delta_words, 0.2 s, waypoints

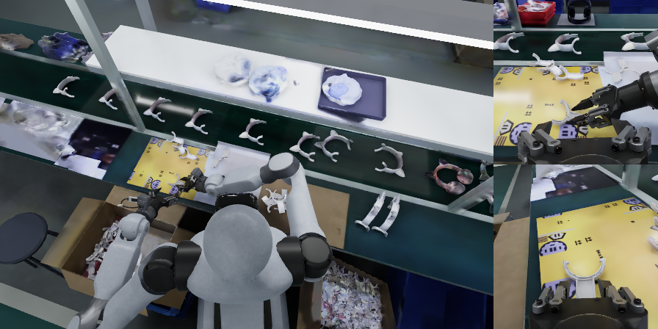R -347 1253 656, -72 59 36, 49 7 87, 43. L -355 1152 562, 20 58 79, 97 -2 -23, 90. Camera 1271, 0 85 52, 100 0 0

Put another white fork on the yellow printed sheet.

R right 8 up 16 near 6 tipnear 1 tipright 1 open 1
